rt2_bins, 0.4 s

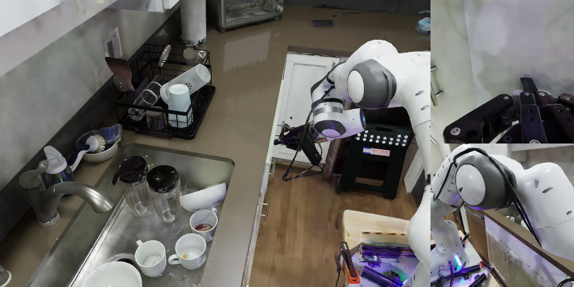R 368 -634 -101, 77 -22 -60, 61 -1 79, 1. Camera 355 447 764, 18 -75 -64, -97 -24 0

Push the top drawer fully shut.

0 143 128 128 128 128 128 252
